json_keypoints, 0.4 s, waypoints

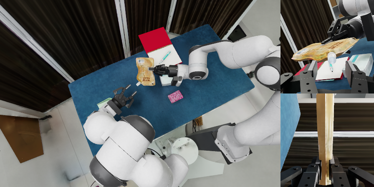R 549 47 175, 46 89 -1, 1 0 100, 10. L 476 207 178, 37 -93 -2, -87 -34 -35, 42. Camera 169 281 1135, 27 -11 -96, -40 -92 0
{"right": {"points": [493.4, -59.4, 175.6, 549.0, 46.9, 160.2, 549.2, 47.0, 189.7]}, "left": {"points": [432.4, 319.1, 179.9, 449.3, 197.0, 166.8, 503.5, 217.9, 188.9]}}

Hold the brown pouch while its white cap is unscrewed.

{"right": {"points": [493.5, -59.2, 175.2, 549.2, 47.1, 164.8, 549.3, 47.1, 184.8]}, "left": {"points": [435.4, 318.0, 172.9, 449.9, 195.3, 163.1, 504.5, 215.8, 184.2]}}
